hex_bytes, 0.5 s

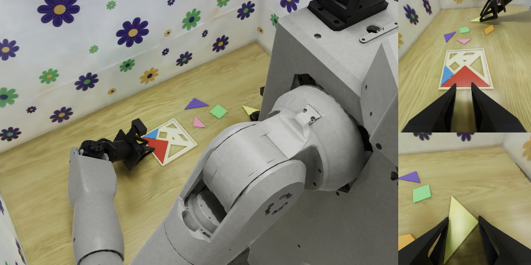R 196 1051 826, -35 63 70, 90 3 43, 59. L -150 1033 689, 64 57 52, 59 7 -80, 30. Camera 1068, 0 81 58, 100 0 0

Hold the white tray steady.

86B7FD7AB8008008006A7800800800800800800A91
